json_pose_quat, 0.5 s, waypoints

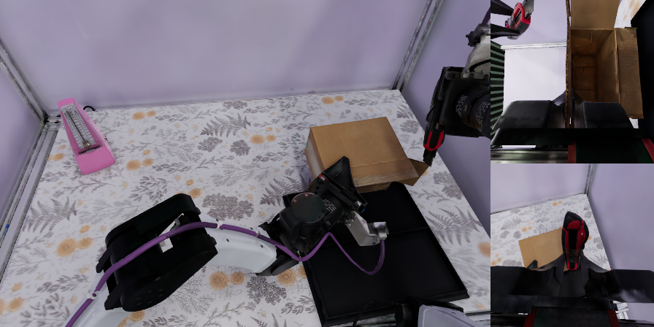R 303 -385 313, 84 -21 -50, -24 -97 1, 35. L 310 -241 182, 62 -78 8, 11 -2 -99, 3. Camera -105 -3 718, 63 -5 -77, -9 -100 -1
{"right": {"position": [0.303, -0.385, 0.313], "rotation": [0.065, 0.860, -0.102, 0.496], "gripper": 0.035}, "left": {"position": [0.310, -0.241, 0.182], "rotation": [0.271, -0.199, 0.647, -0.684], "gripper": 0.003}}

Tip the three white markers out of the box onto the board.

{"right": {"position": [0.302, -0.385, 0.313], "gripper": 0.000}, "left": {"position": [0.288, -0.241, 0.156], "rotation": [0.249, -0.230, 0.659, -0.672], "gripper": 0.000}}
